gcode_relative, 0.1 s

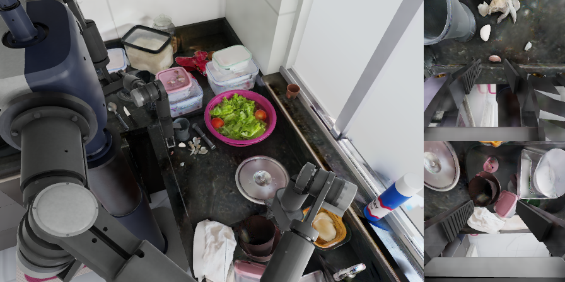R 453 -416 218, 0 0 -100, -2 -100 0, 73. L 250 96 58, -1 2 -100, 0 -100 -2, 42. Camera 185 -616 1068, 19 54 -82, 94 -33 0

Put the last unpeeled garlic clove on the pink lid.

T1 G91 G1 X0.0 Y0.0 Z0.0 A0.0 B0.0 C0.0 S74.7
T2 G91 G1 X0.6 Y0.5 Z-1.4 A0.3 B0.0 C0.2 S42.6
